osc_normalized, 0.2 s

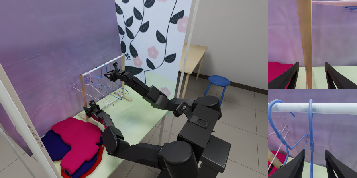R 847 -112 377, 97 23 -10, 23 -97 0, 39. L 889 93 166, 100 -6 0, -6 -100 0, 50. Base. Camera 55 581 942, 50 -65 -56, -79 -61 0

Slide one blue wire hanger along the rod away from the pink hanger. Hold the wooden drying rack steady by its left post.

[0.006, 0.005, -0.002, 0.000, 0.000, 0.000, 1.00, 0.008, 0.019, -0.005, -0.004, -0.004, 0.011, 0.88, 0.000, 0.000, 0.000]
